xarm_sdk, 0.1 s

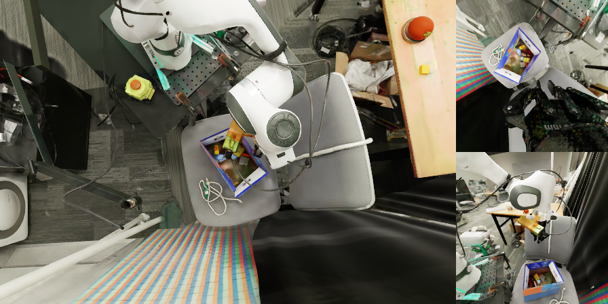R 478 12 76, -8 6 -99, -46 88 9, 26. Camera 508 -150 942, -7 6 -100, 65 76 0
arm.set_servo_cartesian([477.5, 11.6, 76.0, 174.8, -2.7, -151.9])
arm.set_gripper_position(253)

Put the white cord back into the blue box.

arm.set_servo_cartesian([486.0, -36.7, 54.6, 177.6, -2.8, -143.0])
